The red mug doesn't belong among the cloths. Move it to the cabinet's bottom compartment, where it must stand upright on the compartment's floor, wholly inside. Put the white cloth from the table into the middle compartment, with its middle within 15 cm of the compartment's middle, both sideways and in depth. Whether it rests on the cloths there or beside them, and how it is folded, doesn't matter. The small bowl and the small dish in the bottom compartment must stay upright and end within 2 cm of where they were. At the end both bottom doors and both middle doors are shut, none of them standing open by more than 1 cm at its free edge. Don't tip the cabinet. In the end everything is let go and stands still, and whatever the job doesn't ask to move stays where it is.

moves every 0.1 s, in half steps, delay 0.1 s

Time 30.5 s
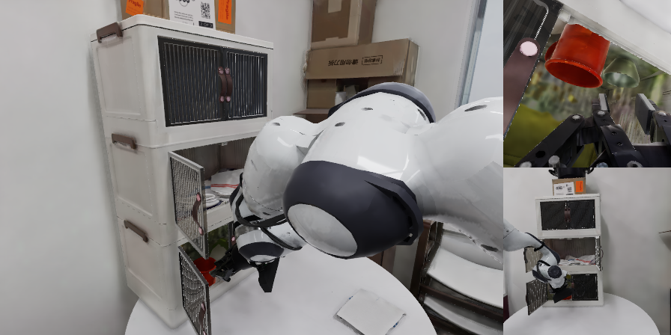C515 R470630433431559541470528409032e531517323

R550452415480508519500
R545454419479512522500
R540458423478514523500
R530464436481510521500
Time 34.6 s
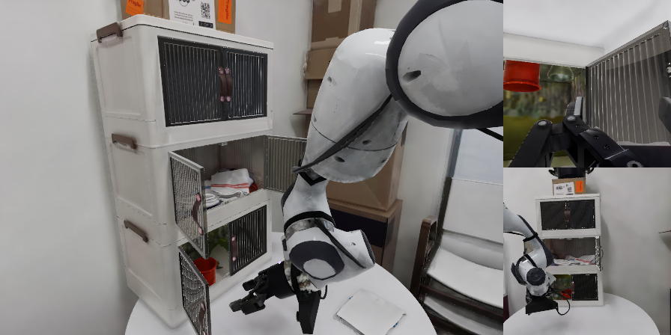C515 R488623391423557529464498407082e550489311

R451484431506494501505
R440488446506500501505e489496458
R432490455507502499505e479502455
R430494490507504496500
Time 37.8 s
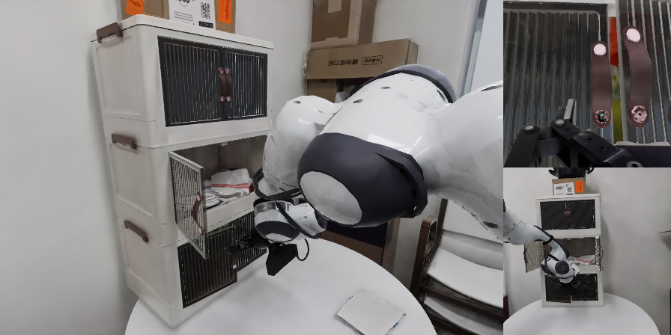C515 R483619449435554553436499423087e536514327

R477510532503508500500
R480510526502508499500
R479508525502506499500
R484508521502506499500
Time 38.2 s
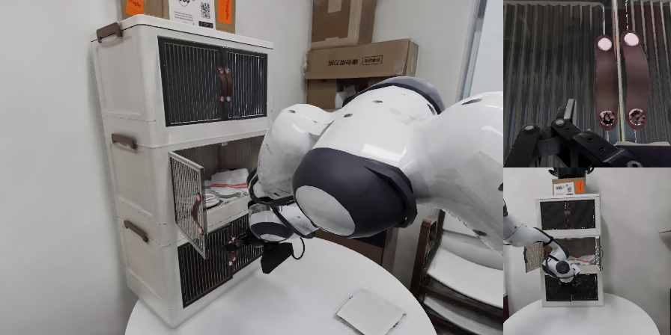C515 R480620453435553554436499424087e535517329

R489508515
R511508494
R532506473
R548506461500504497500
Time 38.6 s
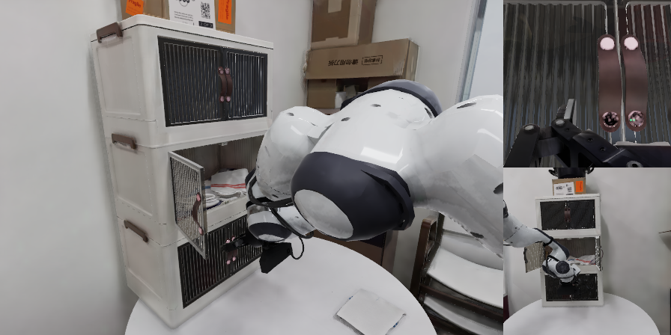C515 R481621453436554555435499424087e535517329

R566506448496504495500
R576498441492504491500
R582496436490502488500
R558490445492500491500
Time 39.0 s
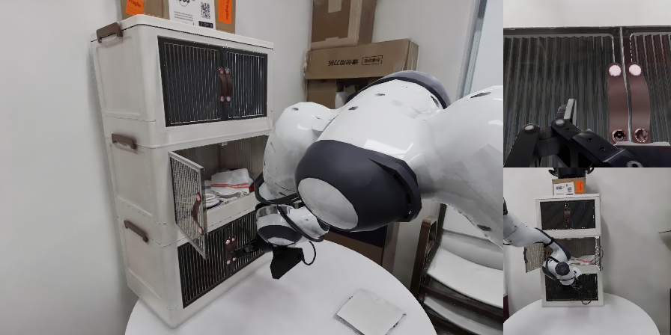C515 R490624449440558554432499426087e536514328

R562494444490502488492
R567500443486502486492
R580506440482504481493e534444485
R565502450486504486500
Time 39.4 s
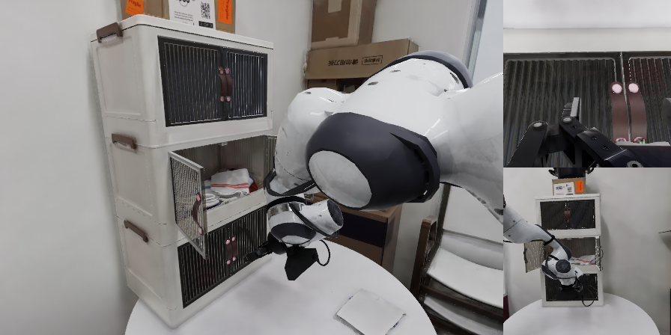C515 R500626444444565551433499426078e539509327

R567500450485506484495
R573502450485506484495
R583506447480506482500
R567500455486506486500
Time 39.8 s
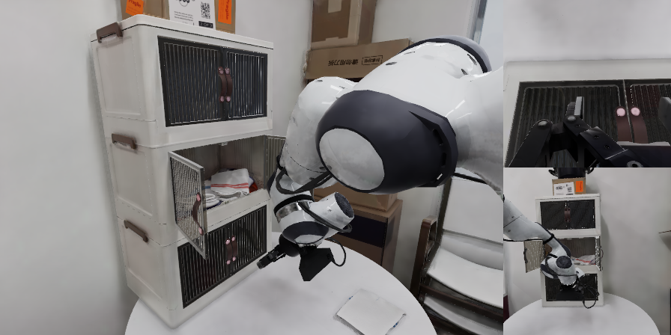C515 R511628438451574545431499427073e542504326

R570500456486506486495
R573500453485506484495
R582504448480506482500
R567498458487506487500
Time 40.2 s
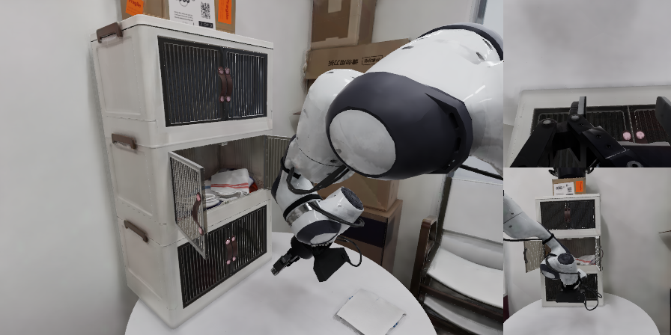C515 R522631433458582539430499428068e545501325

R569498459487506487500
R574500455486506486500
R584502452483506483500
R566498461487506487500
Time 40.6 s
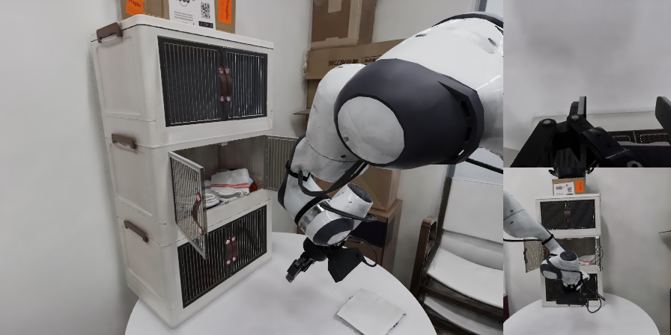C515 R533633427466588532429498430068e547499325

R568498460487506487491
R570500456486506486491
R579502451483506483493
R559498459487504487500
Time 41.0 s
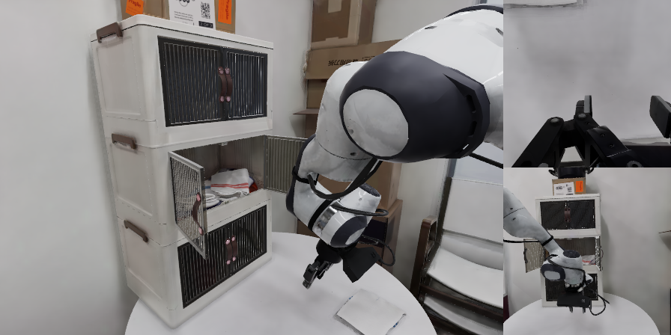C515 R544636422474593525427499431059e549497325

R558500457487504487496
R558502455484504487500
R566504451483504486500e514484491
R555502460485504489500e513484494
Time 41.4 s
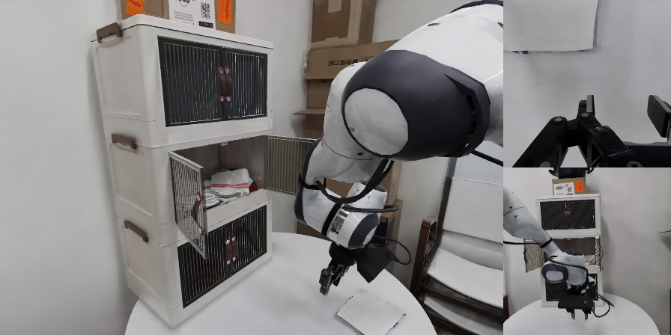C515 R556638417484597518426500433055e549497325

R548500464488504492495
R540498470489504493495
R537498472491504495500
R531496477492504496500
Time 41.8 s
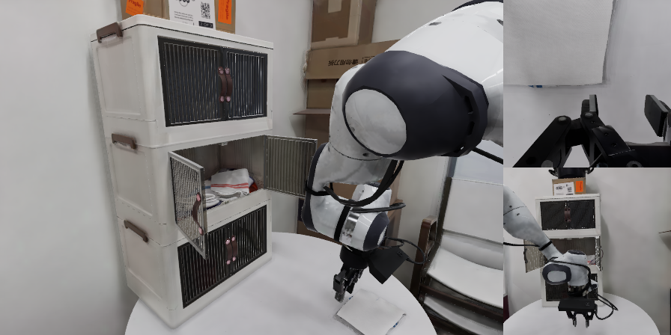C515 R564639413491599511425501434050e550496325

R525496480493504495500
R519496485495502497500
R514498486495502497500
R513498487
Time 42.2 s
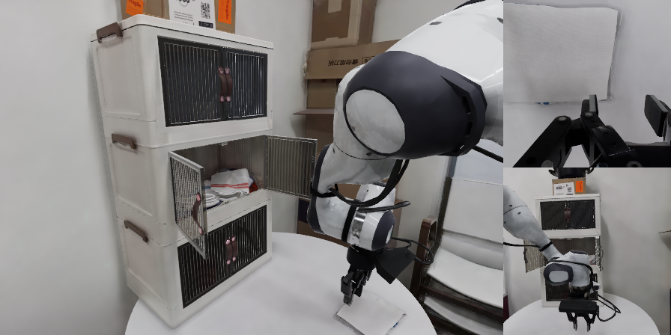C515 R569640410493599508425500434050e550496325

R514498489497502497500
R515498490496502495500
R511498491
R505498496
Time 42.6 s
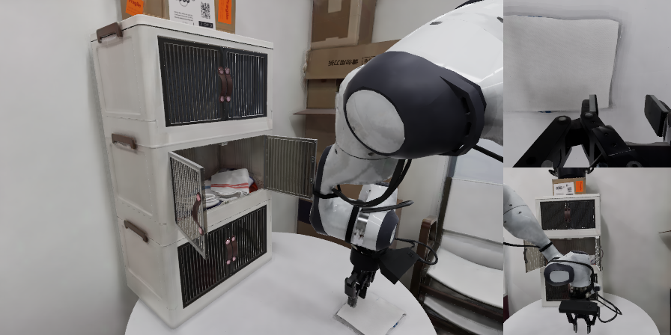C515 R571640408495600505424500435050e550496325

hold
hold
hold
hold
hold
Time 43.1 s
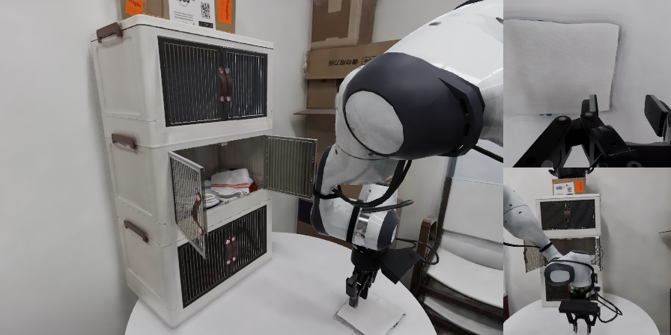C515 R572640408495600505424500435050e550496325

hold
hold
hold
hold
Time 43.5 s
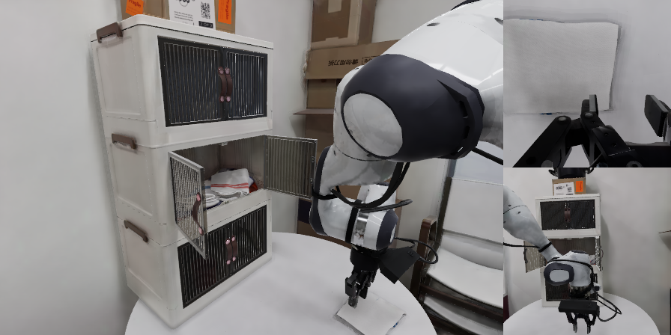C515 R571640408496600505424500435050e549497325

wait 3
R500530500
R500560497
R502582499
R504598507
R507604518504498499500
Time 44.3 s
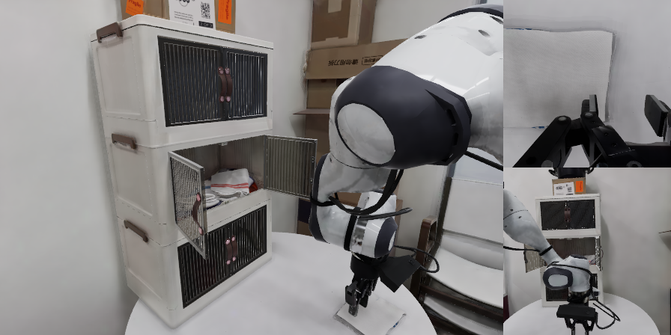C515 R571646405495600503423498436050e548500327

R505592522507498499500
R505578525507496499500
R502556524507496499500
R500538526508496501500e505528532
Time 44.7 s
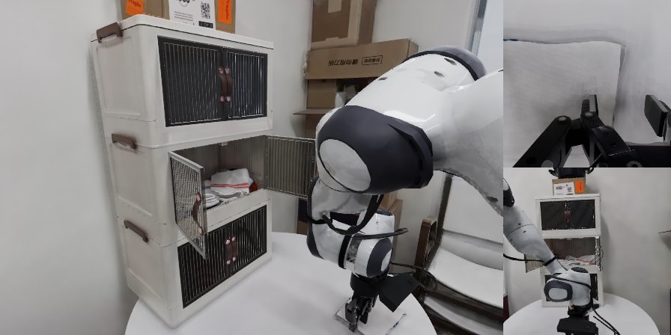C515 R572659405496600502423498436050e545508333

R499524524508498501500e510514525
R497514521508498501500
R497510518507498502460
R497510515507498502460
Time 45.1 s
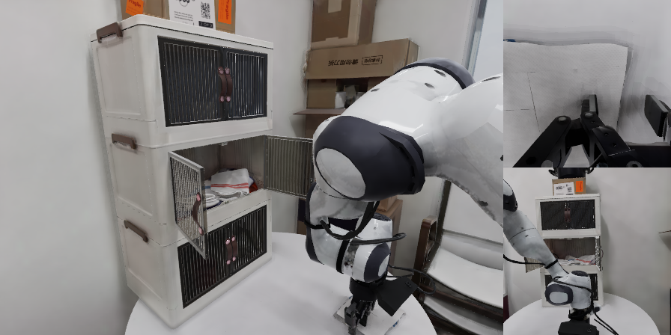C515 R572661406497600503423499436048e544511335

R496510514507498502460
R495510509505496503462
R492510506503498503472
R494510502501498502480
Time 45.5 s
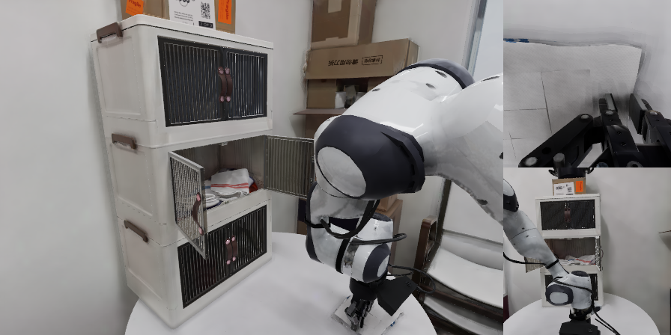C515 R572661407496600505423500436015e545511336

R498510501501498502490
R501510502501498502491
R501508502500500500491
R501508502500500500491
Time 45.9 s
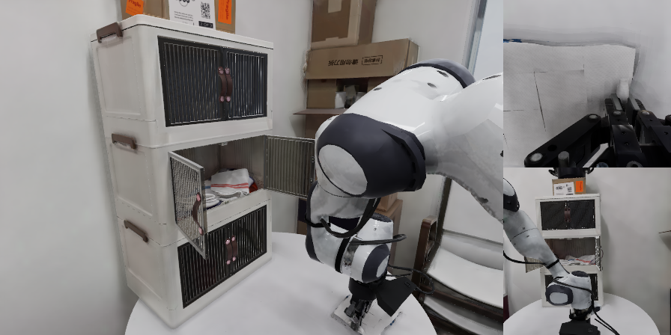C515 R572661407496600505424500435009e546510336

R501508502
R501508502
R501508502
R501506502
R501476502
R501446502
R494414502504500502491
R484384500507500505491
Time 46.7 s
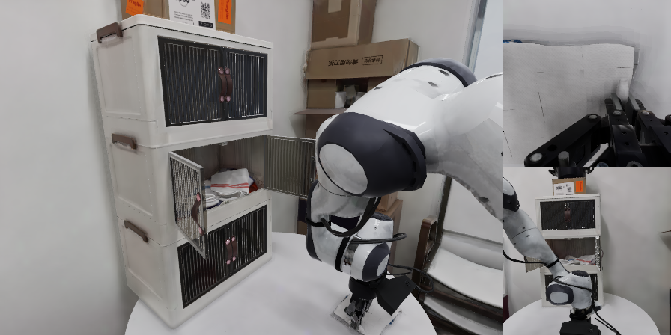C515 R572660409496600506424501435009e546509335

R467358494513502513491
R451344488516502520491
R443338484520504525491e608360411
R441338481522502526491e630364409
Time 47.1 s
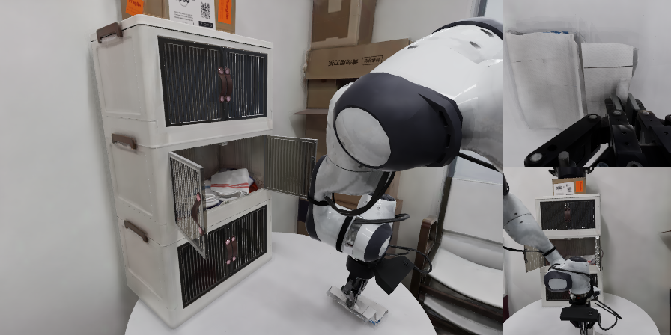C515 R568644413492599514425503434009e550499328

R439338480521502529491
R439338480523502531491
R456380474515502524491
R473426468507500518491
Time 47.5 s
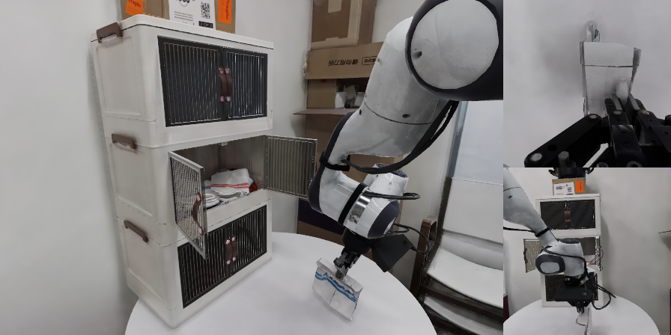C515 R560622416481594527424504435009e564484319

R489466465500500510491
R500488472
R502494477
R500494482
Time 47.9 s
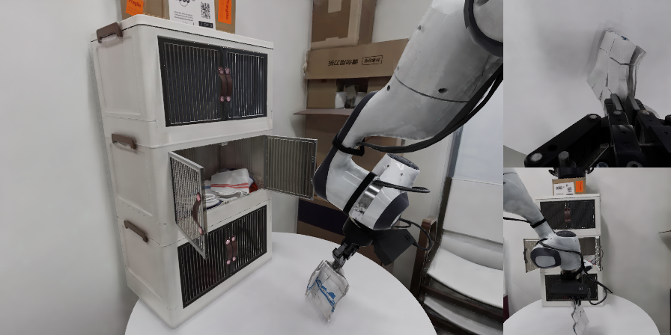C515 R557616414476592529424501435009e572479314

R499492486
R498492491
R499494496
R502496499
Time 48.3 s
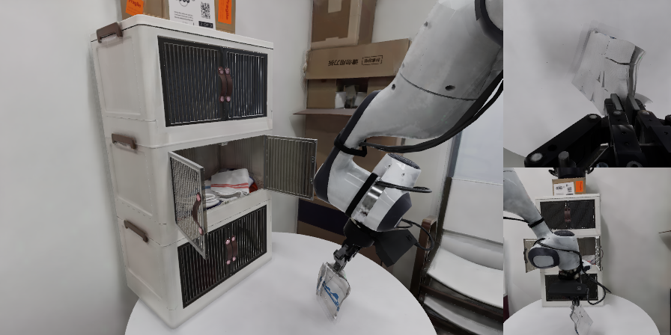C515 R557616412476593529424501435009e574478313

hold
hold
hold
hold
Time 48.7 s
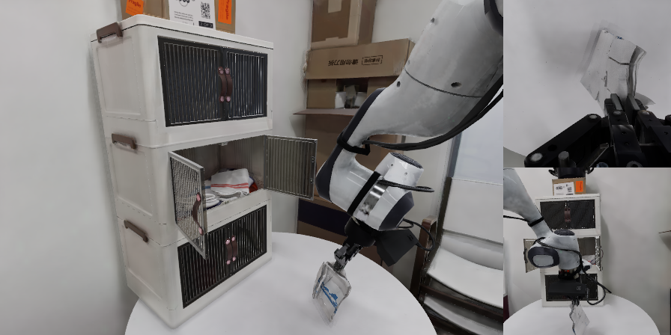C515 R557615411475593529424500435009e575478313

hold
hold
hold
hold
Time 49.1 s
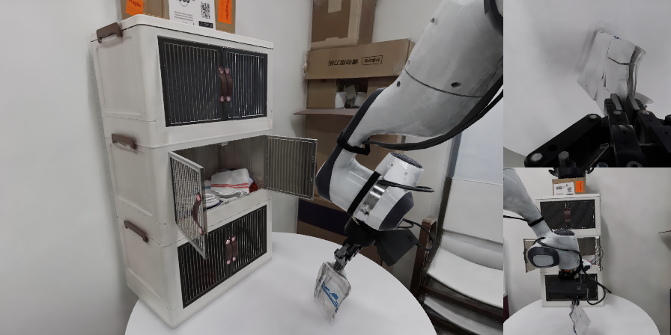C515 R557615411475593529424500435009e575478313

hold
hold
hold
hold
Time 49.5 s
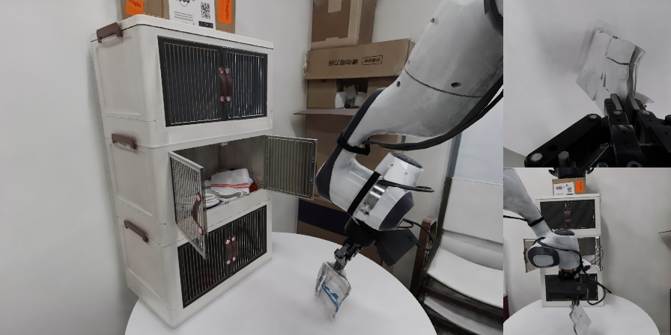C515 R557615411475593529424500435009e575478313

hold
hold
hold
hold
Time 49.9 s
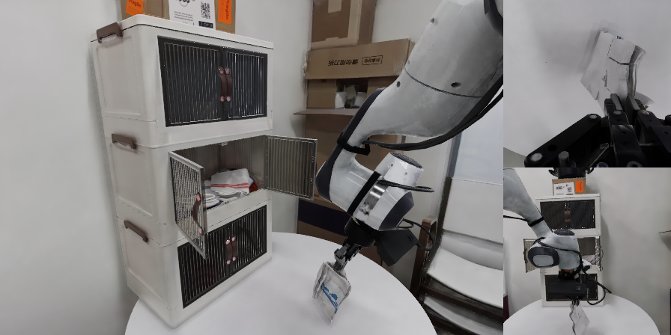C515 R557615411475593529424500435009e575478313

hold
hold
hold
R497498503
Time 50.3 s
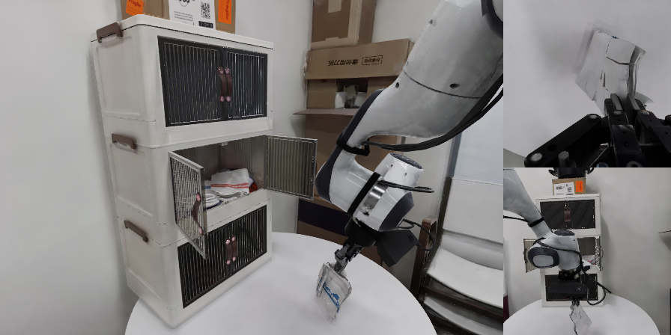C515 R558616411476593529424500435009e574478313

R497498503
hold
hold
hold
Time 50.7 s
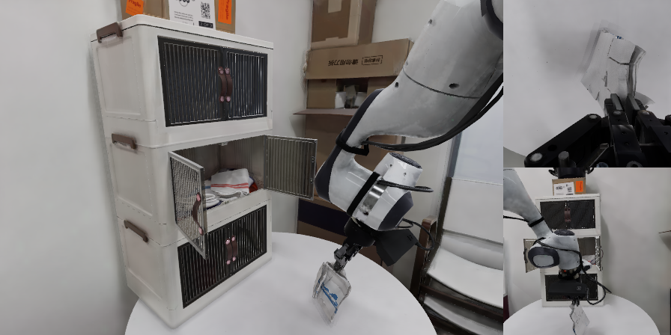C515 R557615412476593529424500435009e574478313

hold
hold
hold
hold
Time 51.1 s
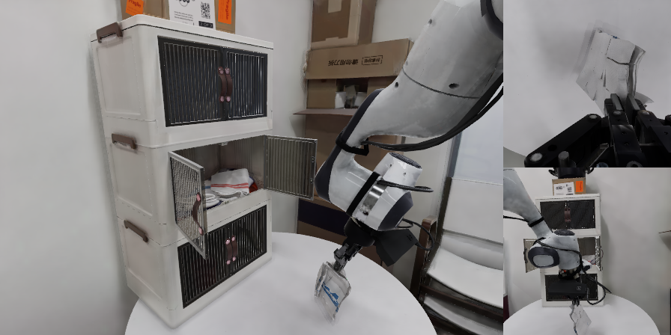C515 R557615412476593529424500435009e574478313

hold
hold
hold
hold
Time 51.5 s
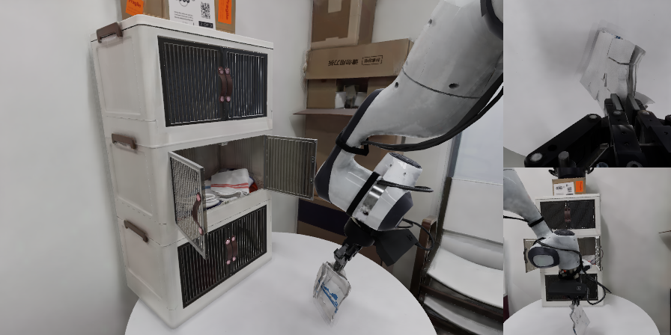C515 R557615412476593529424500435009e574478313

hold
hold
hold
hold
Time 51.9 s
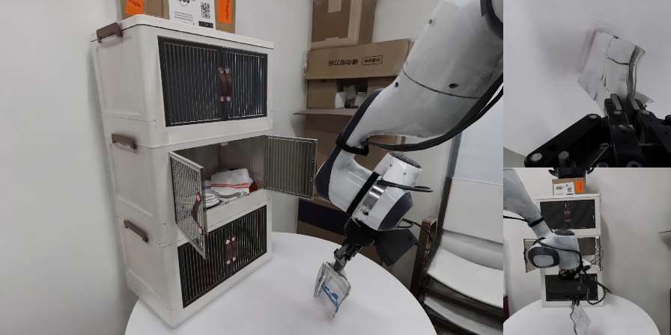C515 R557615412476593529424500435009e574478313

hold
R470464511509496511491
R442428521519492523491
R415394529529488536491
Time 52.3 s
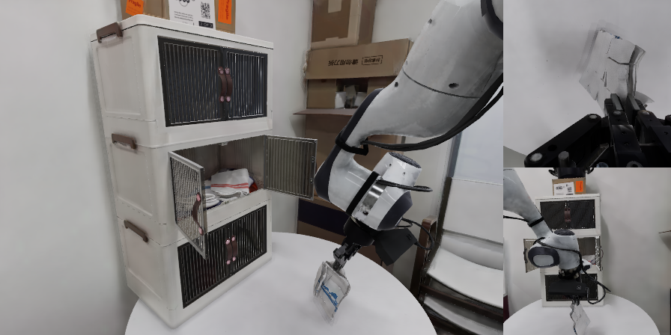C515 R556614413475592530424501435009e575478312

R400372530536486543491
R399360528538484546491
R401356527538482546491
R402356526538482546491
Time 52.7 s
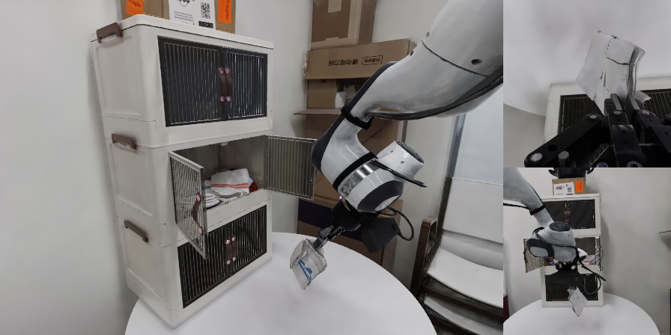C515 R542599418458581542428498431009e582475309

R402358526538482546491
R399358526538480546491
R398358527540482545491
R396358528542482545491
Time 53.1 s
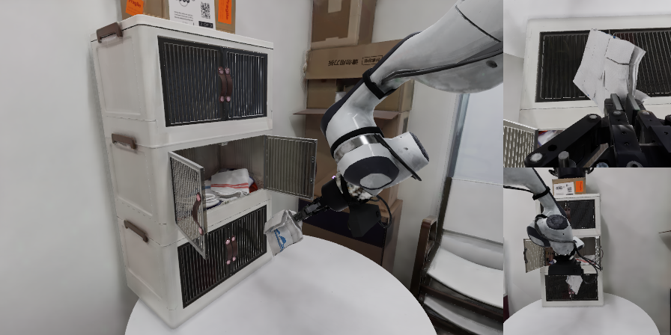C515 R528581423440563550433496425009e589473306

R398360530541482544491
R399370534539484541491
R400380538539486538491
R405404545533490530491
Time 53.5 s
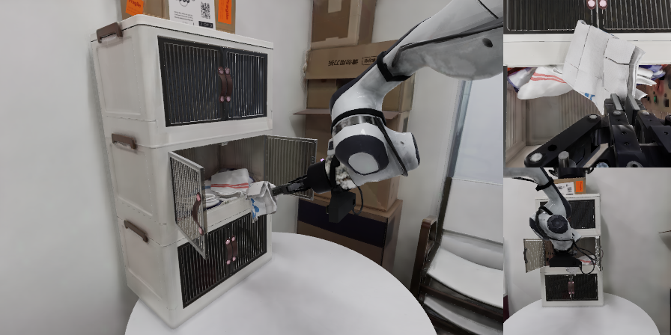C515 R513562427425540553441496420009e591473306

R410430551527494524491
R423454548521496516491
R421472555519498513491
R419482562516500510491
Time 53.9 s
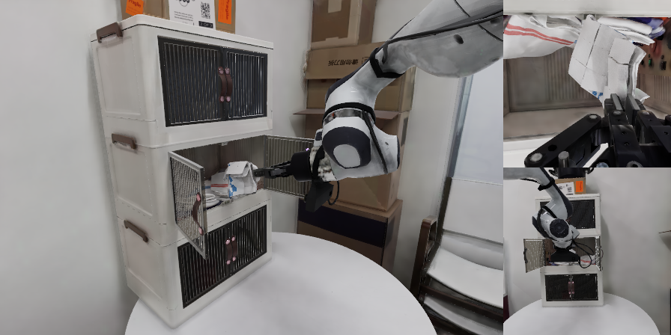C515 R501552432419525553444496417009e585474308

R424486562516500507491
R420490566515500506491
R416492568514502507491
R422492566511502507491e422542541
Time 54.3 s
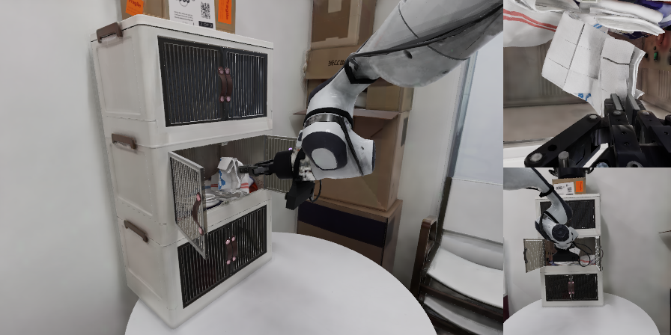C515 R491551438418520553445499416009e574478311

R421492570509502508491e423548545
R420492576509502511491
R429488574509502511491
R424490575509502511491
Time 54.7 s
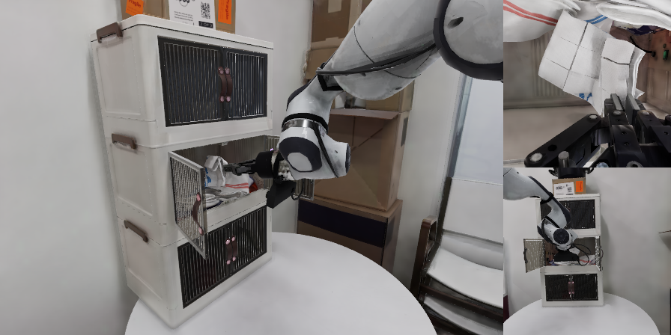C515 R479552445418518554445500416009e564483316

R419490574509502511491
R423490571509502511491
R419492572508500509491
R419492574508500509491
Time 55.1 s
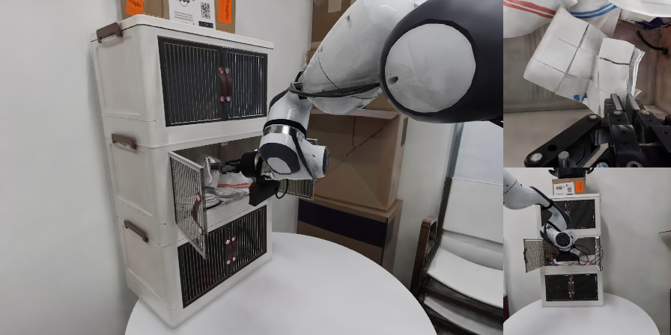C515 R469553453417515554445500416009e555491321

R428490570508502509491
R434504567504502505491
R438518566503504500491
R444530564499504496491
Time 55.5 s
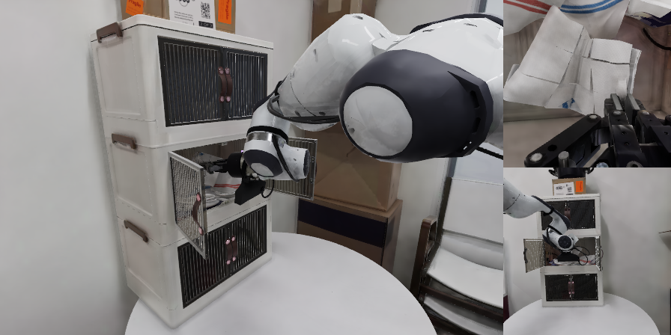C515 R459554460417514554446499416009e547499326

R446538560498502491491
R460534546499502493491
R471524534
R486516524503502497531
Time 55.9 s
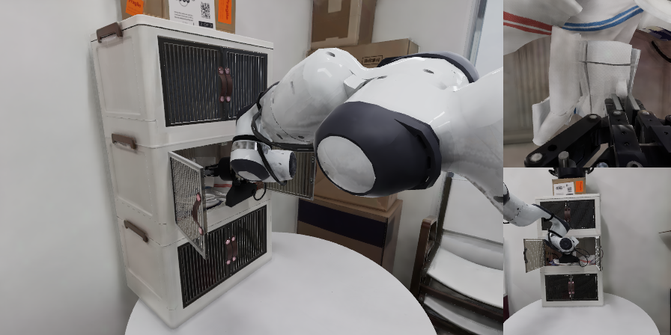C515 R453560466418517554445499416009e543508331

R495512519502502499531
R500508516502502499530
R497500513503500500522
R496492511504500499512
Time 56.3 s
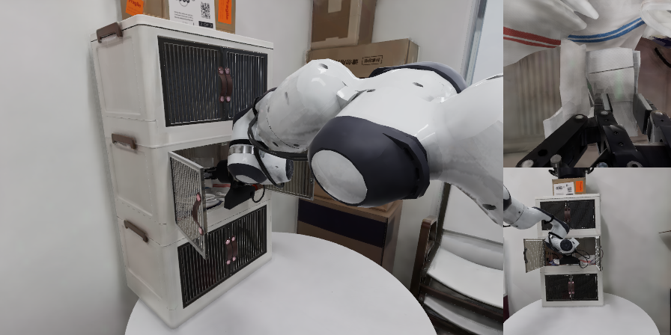C515 R452563467418519554445499417032e541511332

R496488508
R496490508
R498494504
hold
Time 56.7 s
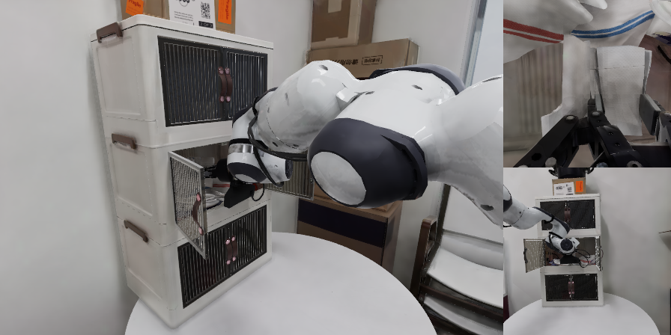C515 R452561468418518555444499417040e541512333

hold
hold
hold
hold
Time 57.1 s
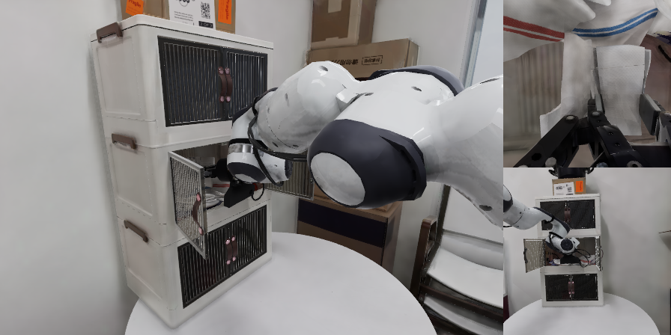C515 R451561468418518555445500417040e541512333

hold
R514484489
R529468479
R552456465
R573446453497502500500
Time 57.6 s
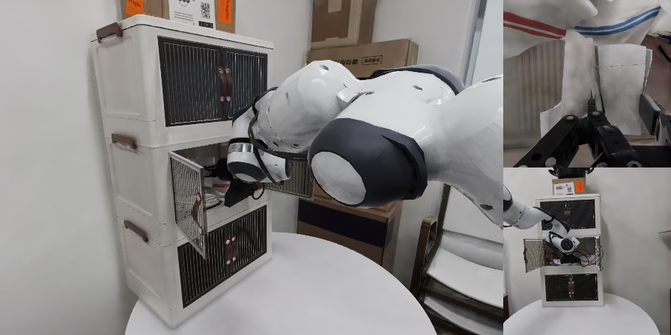C515 R452560468418518555445501417040e542511333

R591452441495502497500
R601460430492502496500
R603472423491502495500
R582484430492500496500
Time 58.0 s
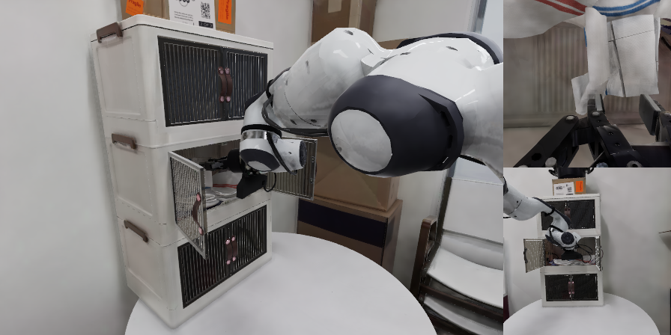C515 R463554466420520556443503418040e547501329

R582488430490502498500
R588490431489502496500
R598490430491502495500
R581490438492502496500
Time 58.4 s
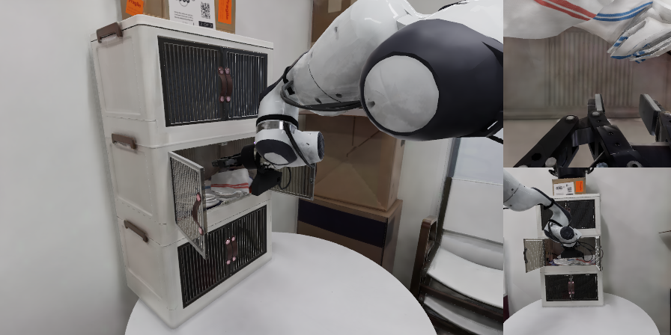C515 R474552461422524557442502419040e554492324

R586488437490504498506
R590492439489504496506
R599492437488506495500
R581494444489504499500
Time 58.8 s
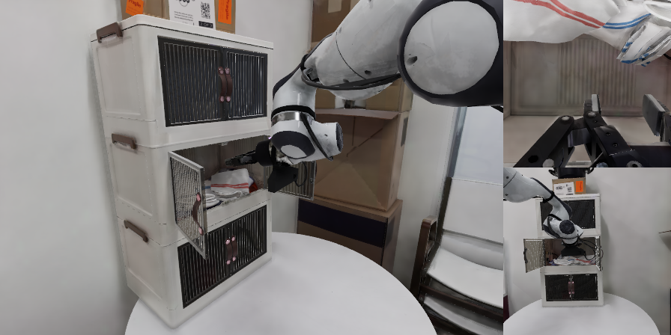C515 R485550457424529559440504420046e561486319

R584494444487506500508
R589498445486508499508
R598500446485508497506
R577498449484506500500
